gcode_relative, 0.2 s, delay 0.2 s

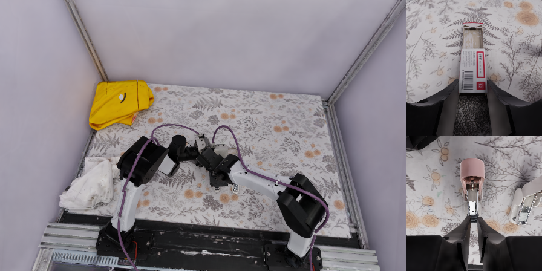R 245 -22 50, 37 4 -93, 12 -99 0, 12. L 382 3 18, 31 -93 -22, -95 -31 0, 37. Camera -106 25 987, 52 3 -86, 8 -100 2

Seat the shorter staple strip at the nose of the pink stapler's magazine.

T1 G91 G1 X0.0 Y0.0 Z0.0 A0.0 B0.0 C0.0 S8.9
T2 G91 G1 X3.9 Y1.3 Z0.2 A0.0 B0.0 C0.0 S34.6
